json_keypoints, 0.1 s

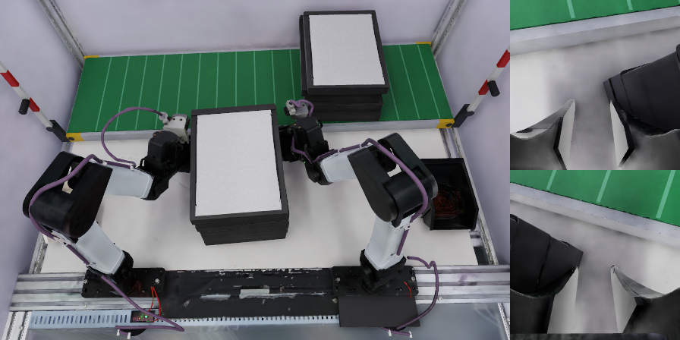R 380 -103 34, 75 37 -55, 35 -92 -16, 36. L 357 158 27, 78 -26 -56, -21 -96 16, 38. Camera -177 -51 953, 46 3 -89, 0 -100 -4
{"right": {"points": [290.6, -148.3, 99.8, 370.7, -77.3, 38.7, 390.2, -129.4, 29.6]}, "left": {"points": [263.2, 189.8, 94.4, 351.3, 130.3, 31.7, 363.3, 186.1, 22.2]}}

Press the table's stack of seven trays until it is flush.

{"right": {"points": [289.8, -131.3, 109.2, 364.5, -49.4, 54.8, 388.6, -100.4, 42.0]}, "left": {"points": [267.3, 174.0, 107.2, 353.0, 104.4, 51.7, 369.2, 159.0, 38.9]}}
